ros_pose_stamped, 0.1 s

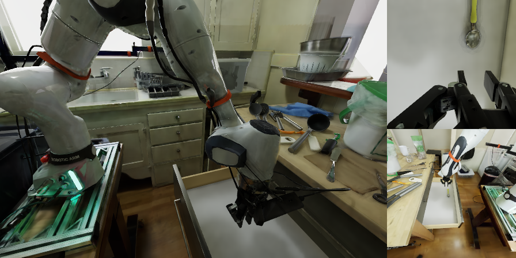R 530 -270 -177, 2 -1 -100, -100 -7 -2, 30. Camera 278 -541 317, 24 86 -44, 97 -25 2
pose: {position: {x: 0.5296, y: -0.2704, z: -0.1769}, orientation: {x: -0.730, y: 0.683, z: -0.013, w: 0.002}}
gripper: {position: 0.0305}

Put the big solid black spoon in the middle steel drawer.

pose: {position: {x: 0.5127, y: -0.2059, z: -0.0969}, orientation: {x: -0.718, y: 0.696, z: -0.004, w: 0.005}}
gripper: {position: 0.0302}
